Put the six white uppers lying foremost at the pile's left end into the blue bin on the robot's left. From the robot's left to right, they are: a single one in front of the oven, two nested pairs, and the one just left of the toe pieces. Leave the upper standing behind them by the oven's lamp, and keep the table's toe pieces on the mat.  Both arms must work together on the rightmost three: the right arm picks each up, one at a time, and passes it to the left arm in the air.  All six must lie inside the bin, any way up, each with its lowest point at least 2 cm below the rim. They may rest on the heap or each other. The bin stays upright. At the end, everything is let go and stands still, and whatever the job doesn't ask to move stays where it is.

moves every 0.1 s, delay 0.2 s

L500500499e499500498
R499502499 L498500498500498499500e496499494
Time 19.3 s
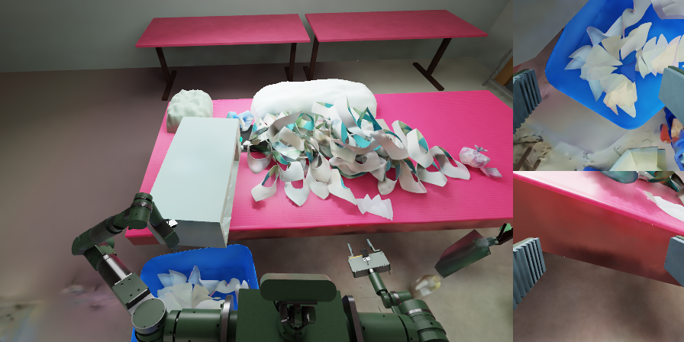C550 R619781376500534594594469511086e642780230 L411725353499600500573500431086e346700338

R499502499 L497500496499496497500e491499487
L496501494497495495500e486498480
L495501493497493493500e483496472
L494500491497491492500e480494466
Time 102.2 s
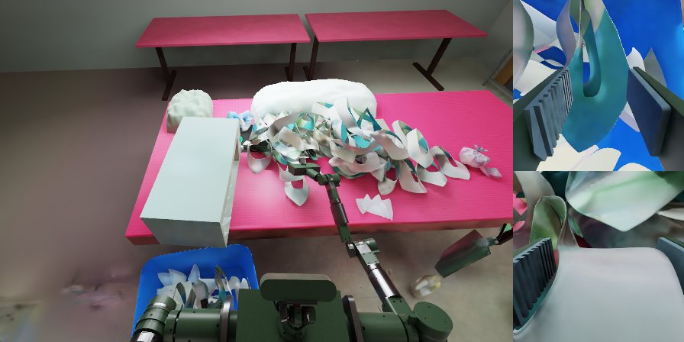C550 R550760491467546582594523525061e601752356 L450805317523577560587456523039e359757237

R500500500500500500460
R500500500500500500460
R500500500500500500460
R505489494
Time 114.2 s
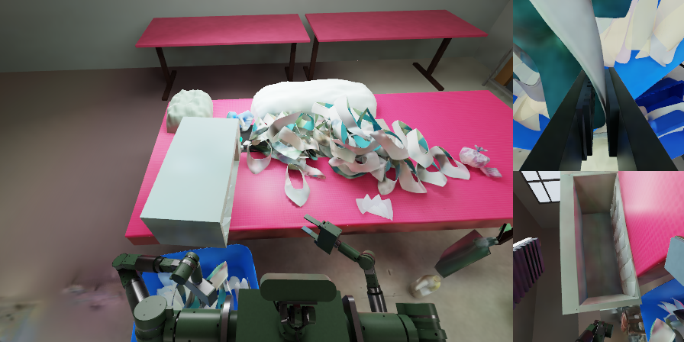C550 R551748387426506567501600492087e629794277 L435781307496595469577483439007e362742338

L494499498e498499499
hold
hold
hold
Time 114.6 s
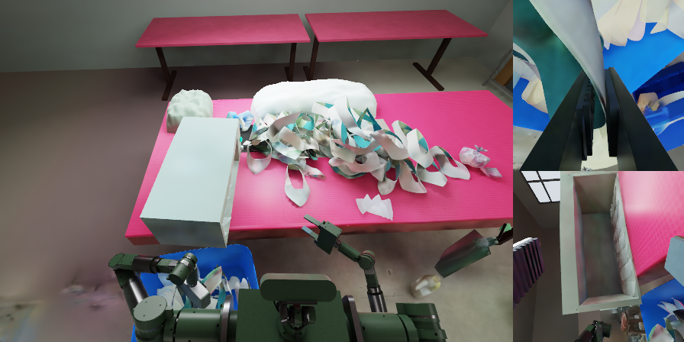C550 R551748387426506567501600492087e629794277 L432781306493594468576485437007e359740336

hold
L499506500499499500493e494498494
L494521501496496500493e479494478
L484539502494493500493e465489462
L472551501495492501493e461484452
L464550498497494503493e467483455
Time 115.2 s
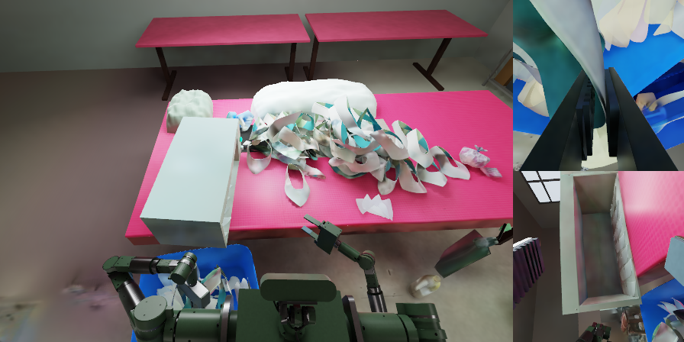C550 R551748387426506567501600492087e629794277 L428793307495593463580481443007e352737327

L471534496498496503493e479487470
L488513498e492494488
L497502499
hold
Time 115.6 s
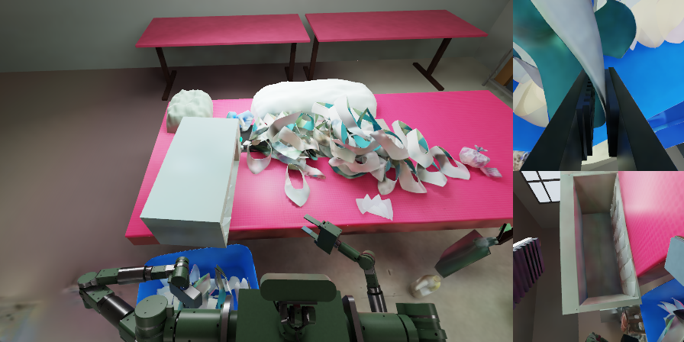C550 R551748387426506567501600492087e629794277 L418804306494591460583482447007e343733317

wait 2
L500505500
L500511501
L500510500
L500506499
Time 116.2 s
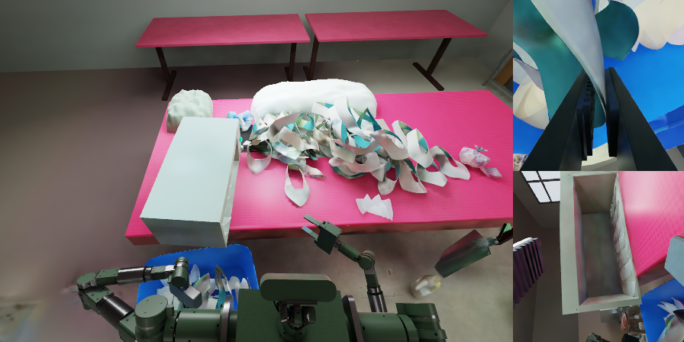C550 R551748387426506567501600492087e629794277 L418806307494592460583482447007e343733316

L500503499500500500533
L500501500500500500533
L500500500500500500520
hold
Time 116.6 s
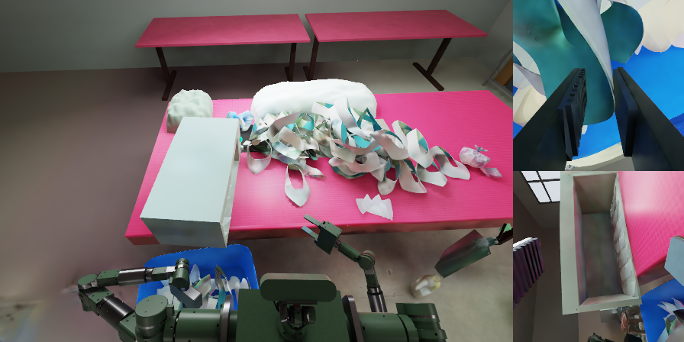C550 R551748387426506567501600492087e629794277 L418808307494592460583482447039e343734316

hold
hold
hold
L501487503
L501474507
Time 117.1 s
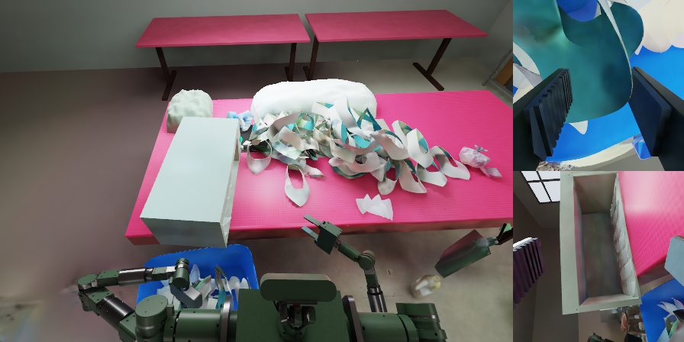C550 R551748387426506567501600492087e629794277 L418808307494592460583482447040e343733316

L501468509e500494507
L501465509e501494508
L501480505
L500496502
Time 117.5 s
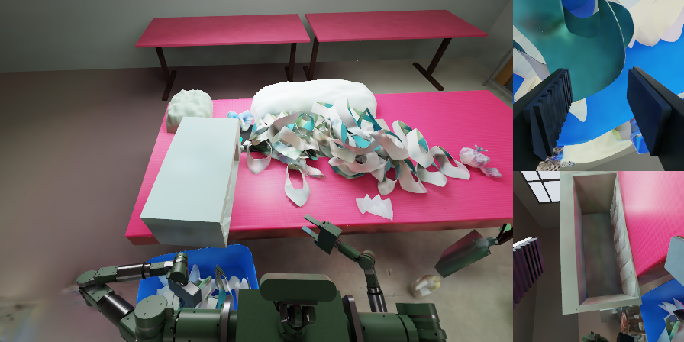C550 R551748387426506567501600492087e629794277 L419795310494591460583482447040e343731318

hold
hold
R500502506501499498500e501500507
R498507521504500491500e497499524
R498511541508501481500e493497544
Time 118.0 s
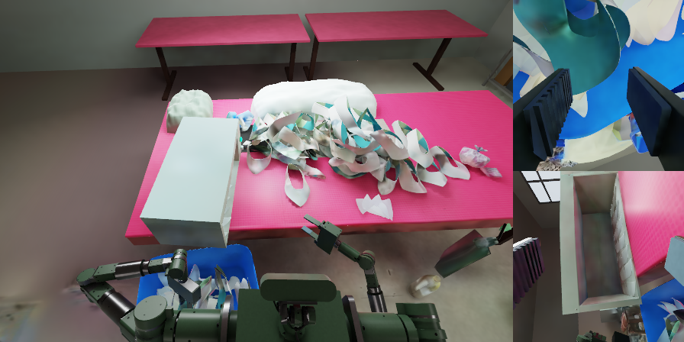C550 R550748388425506566501600493087e629794281 L419794310494592460583482447040e343730319

R499511558512501474500e489492562
R502507571513502469500e487485573
R506500578513502466500e485476580
R512491579512503464500e484468581
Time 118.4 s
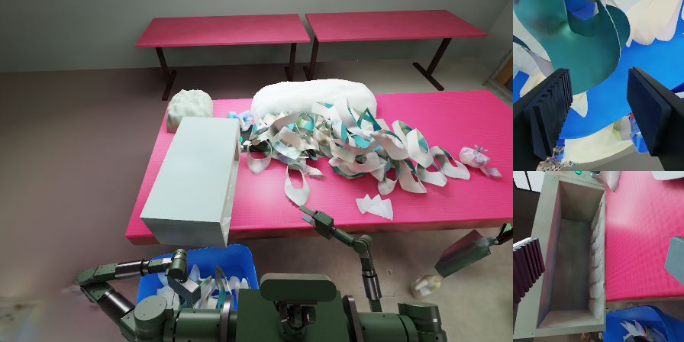C550 R551755411432524570539592506087e626789302 L419794310494592460583482447040e343730319

R518481575510504465500e485461577
R521472567509503468500e486457568
R521471554506504473500e488459554
R518473538504504480500e491466540
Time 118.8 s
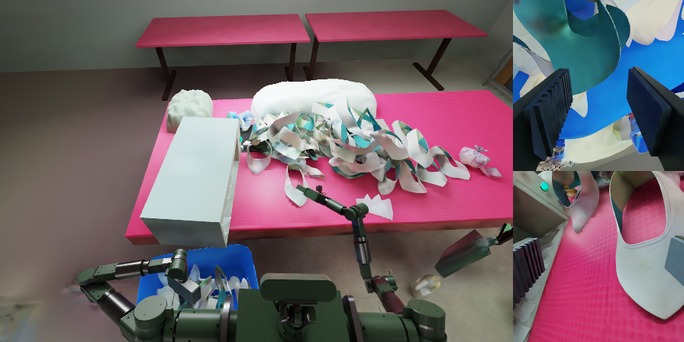C550 R559749443454544577581557515087e620776332 L419794310494592460583482447040e343730319

R511481521503502488500e494479523
R504491508501500496500e497491509
R500498502
R500500500
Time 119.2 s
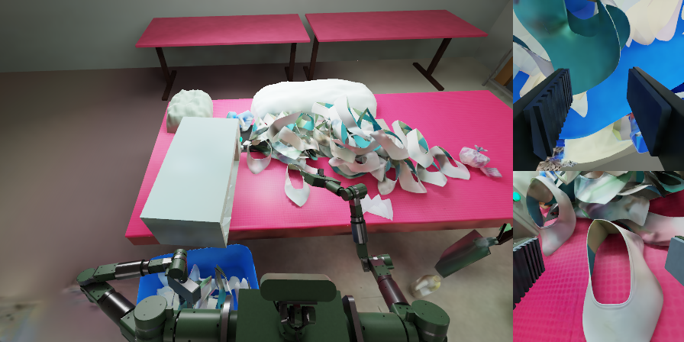C550 R564741454467549580591539514087e617766345 L419794310494592460583482447040e343730319

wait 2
R495509505500499493500e496496504
R485529516500496475500e487486514
R482544526499493456500e478475523
R490542529500492447500e473468526
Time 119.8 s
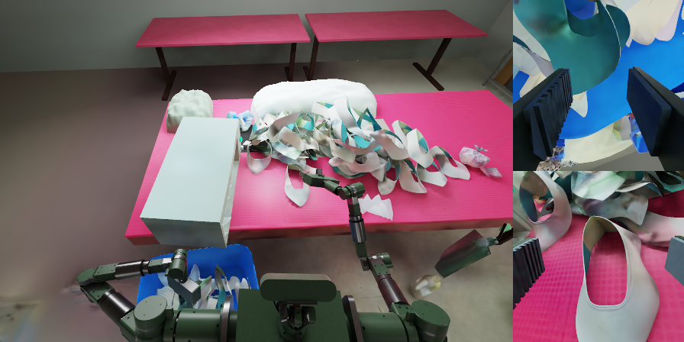C550 R560751459478558578598514518087e613761350 L419794310494592460583482447040e343730319

R502525527501494449500e476470522
R506510518501497466500e484478515
R503500507501499487500e495491506
R499498501
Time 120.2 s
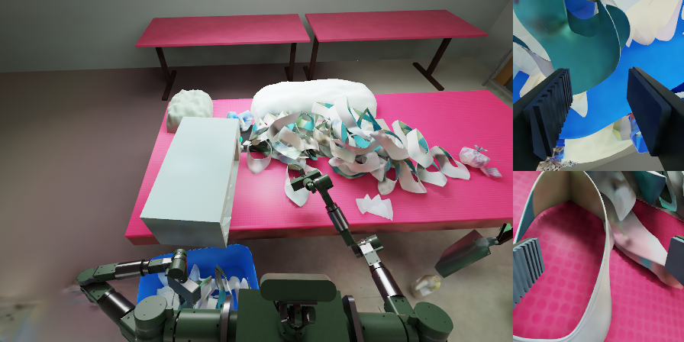C550 R560760468509563578587457525087e607753357 L419794310494592460583482447040e343730319

hold
hold
hold
hold
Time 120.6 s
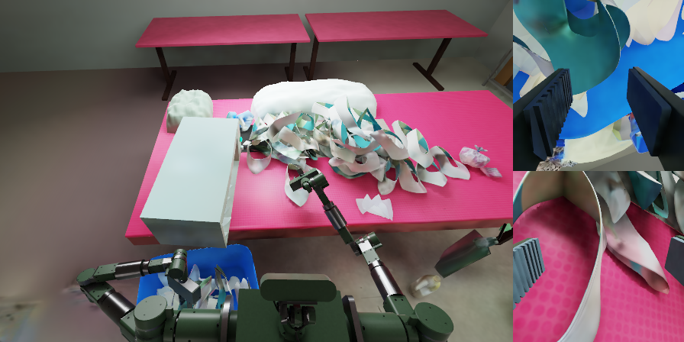C550 R560761468510562577586455525087e605751358 L419794310494592460583482447040e343730319

R501504504500499499460
R502508508500499498460
R501508507500499498466
R501508508500499498484e488506495
R501509510500500498493e485506494
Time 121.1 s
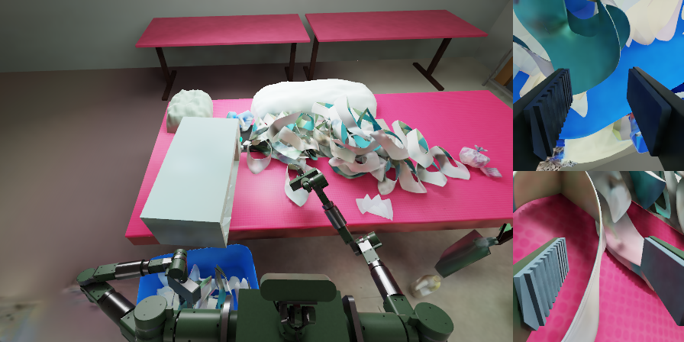C550 R561763470511562577585453525043e604751358 L419794310494592460583482447040e343730319

R500510509
R500506506
R501506506500500499500
R501508509e490503496
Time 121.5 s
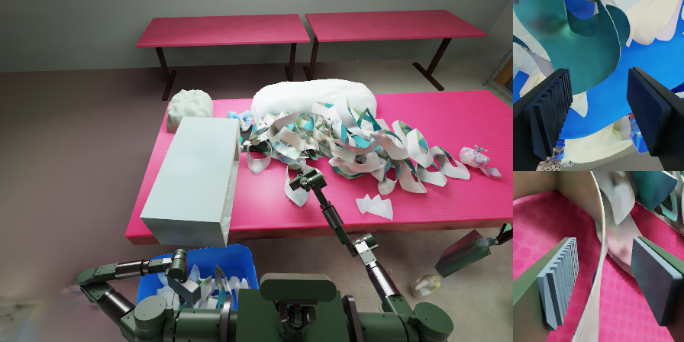C550 R562767474512562577584452526038e601752357 L419794310494592460583482447040e343730319

R502509510500499499500e488503496
R500507506
R500506506
R501507509
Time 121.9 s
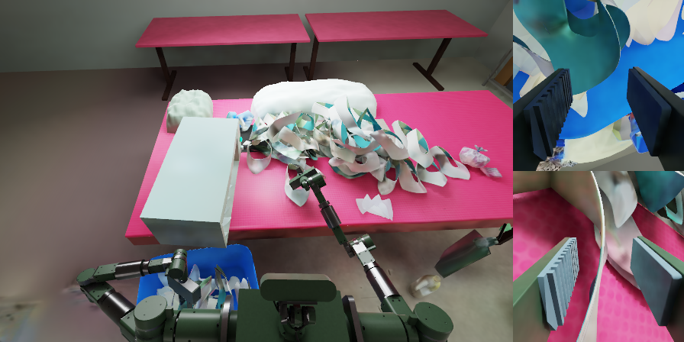C550 R562770478512562577583451526037e598751356 L419794310494592460583482447040e343730319

R501506507
R501502503500500500463e493502497
R500500500501500500463e493503496
R499501500500500500480
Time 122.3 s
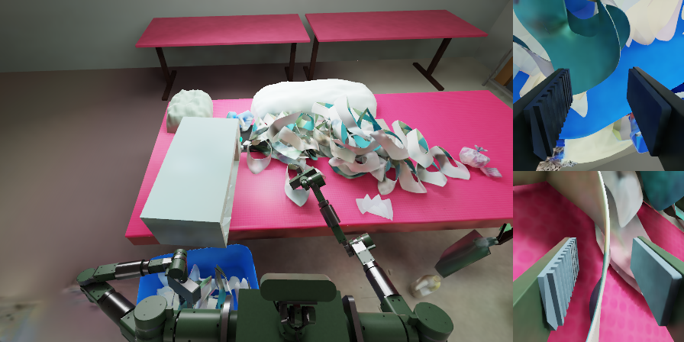C550 R563771481513562578583450526021e597751356 L419794310494592460583482447040e343730319

R500501500
hold
hold
hold
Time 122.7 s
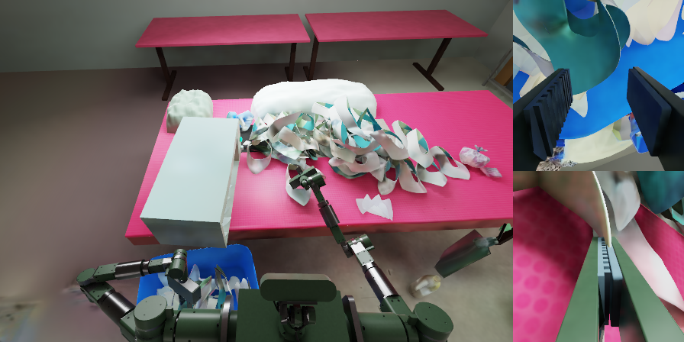C550 R563771481512561578583450526001e596751356 L419794310494592460583482447040e343730319

R500490494
R501481489
R500477485
R501475482
R501474481e493506494
